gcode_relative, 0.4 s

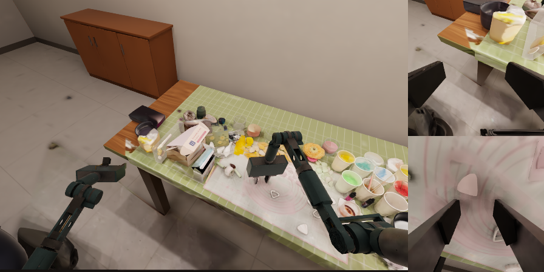R 576 -264 25, -1 -1 -100, 9 -100 1, 44. L 608 404 93, 76 0 -65, 0 -100 -1, 80. Base. Camera 105 0 824, 69 0 -73, 0 -100 0

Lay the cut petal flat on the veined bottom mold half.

T1 G91 G1 X20.0 Y20.1 Z-7.3 A0.1 B0.1 C0.7 S43.0
T2 G91 G1 X-0.2 Y0.3 Z-0.1 A0.0 B0.0 C0.0 S79.1
